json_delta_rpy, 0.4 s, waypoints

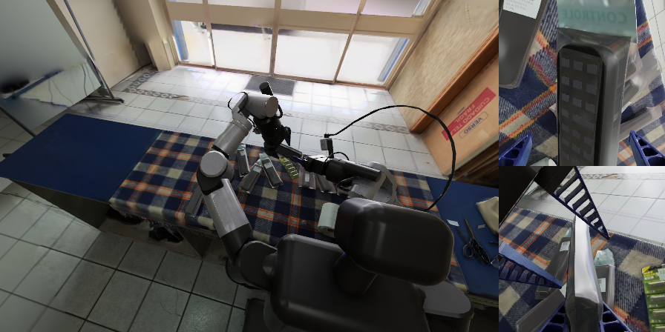R 449 126 194, 57 75 -34, 63 -66 -41, 21. L 490 187 172, 19 -37 -91, 83 -44 35, 76. Camera -103 195 800, 60 15 -79, 24 -97 0

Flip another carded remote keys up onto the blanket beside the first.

{"right": {"position": {"x": 1.5, "y": -1.2, "z": -0.4}, "rotation": {"roll": 21.9, "pitch": 33.5, "yaw": -8.0}, "grip": 0.00}, "left": {"position": {"x": 0.5, "y": 0.2, "z": 0.2}, "rotation": {"roll": 0.0, "pitch": -0.1, "yaw": 0.1}, "grip": 0.55}}
